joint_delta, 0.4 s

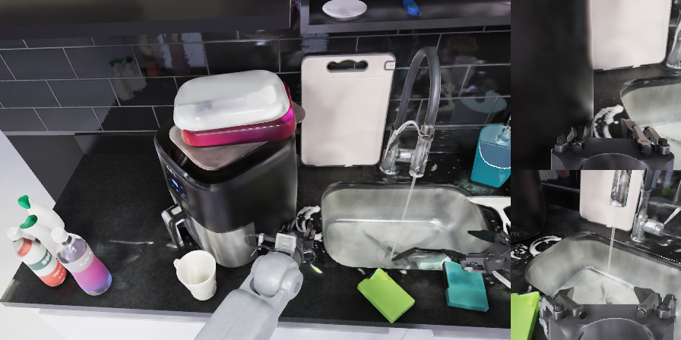R joints 36 -20 -100 129 72 -9 10, 430 -329 122, 80 23 -56, 27 -96 0, 89. L joints 20 -60 32 -89 -55 27 -20, 634 -21 63, 76 -45 -48, -51 -86 0, 42. Camera 72 189 899, 68 -12 -72, -26 -96 -8

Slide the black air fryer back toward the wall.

L467505501541490487474503
